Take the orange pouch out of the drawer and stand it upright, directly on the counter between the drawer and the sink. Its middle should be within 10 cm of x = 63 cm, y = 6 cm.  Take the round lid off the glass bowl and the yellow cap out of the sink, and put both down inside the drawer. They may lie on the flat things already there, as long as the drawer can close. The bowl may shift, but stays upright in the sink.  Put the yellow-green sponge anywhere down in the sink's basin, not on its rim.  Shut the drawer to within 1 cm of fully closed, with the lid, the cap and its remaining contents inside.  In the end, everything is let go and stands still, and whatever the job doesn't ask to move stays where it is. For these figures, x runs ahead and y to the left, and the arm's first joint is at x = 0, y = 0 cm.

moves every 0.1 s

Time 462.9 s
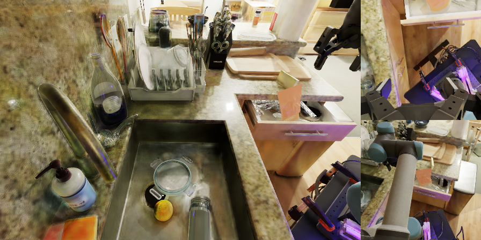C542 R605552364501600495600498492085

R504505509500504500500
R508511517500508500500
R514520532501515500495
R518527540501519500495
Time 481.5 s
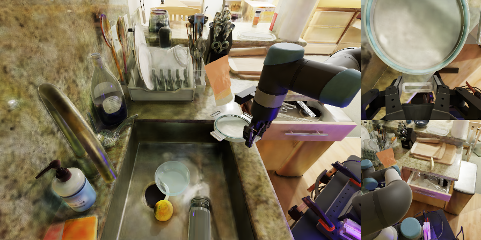C542 R566610351504600493580501560047

R565503532496512498490
R565505531495514498490
R565505531494515498490
R564507531492516497490
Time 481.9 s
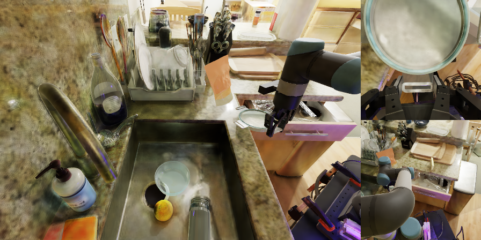C542 R587612362505599487588502547047

R564508532492517497490
R563510532491519497490
R563510533490520497490
R561510532489520497490
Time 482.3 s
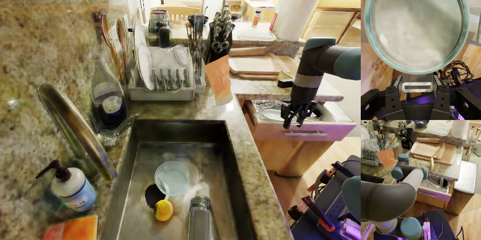C542 R613615375504596473598502521047

R559510531489520497490
R546509525492517498490
R535507519494513498490
R518504510497506499490
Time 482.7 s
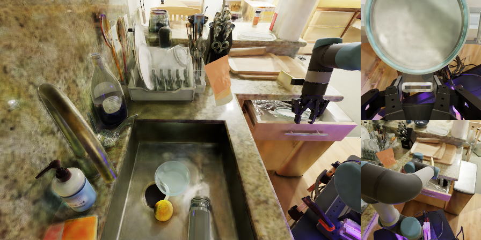C542 R629618383500593463600501502047

R508502505498503499490
hold
hold
hold
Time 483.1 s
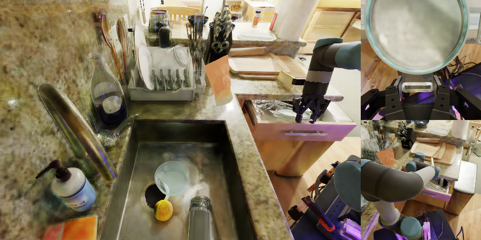C542 R630618384500593463600500500047

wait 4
R500504511499500500490
R500508521498500500490
R500513534496500500490
R500516539496500500490
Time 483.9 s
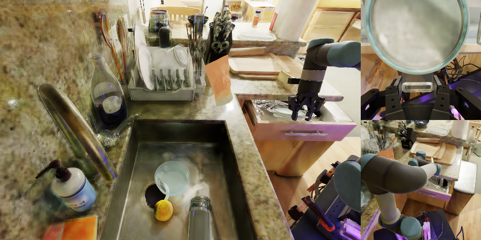C542 R630620391500592460600500500047

R500521539500500500490
R500524535506500500490
R500527529514500500490
R499529525518500500490
